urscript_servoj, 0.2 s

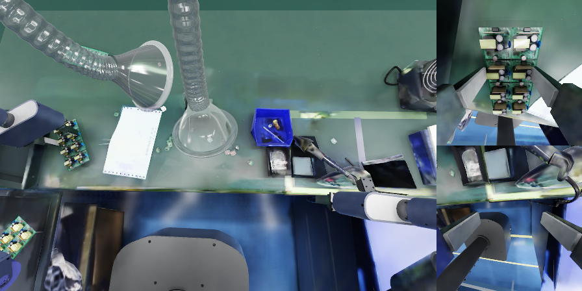R joints 116 -70 -57 -108 25 139 1, 411 -462 118, 7 21 -98, -7 -97 -21, 90. L joints 42 95 -92 -72 -2 116 -47, 578 324 45, 3 -9 -100, 48 -87 9, 64. Camera 410 -187 686, 23 4 -97, 3 -100 -4
servoj([2.0251, -1.2201, -1.0017, -1.8776, 0.4300, 2.4277, 0.0235]) # right
rq_move(1) # right
servoj([0.7380, 1.6514, -1.6066, -1.2591, -0.0305, 2.0232, -0.8242]) # left
rq_move(74) # left

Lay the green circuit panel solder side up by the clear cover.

servoj([2.0250, -1.2669, -0.8998, -1.9101, 0.5292, 2.4374, 0.0732]) # right
servoj([0.7648, 1.6610, -1.6592, -1.3716, -0.1319, 2.0329, -0.7970]) # left
rq_move(191) # left
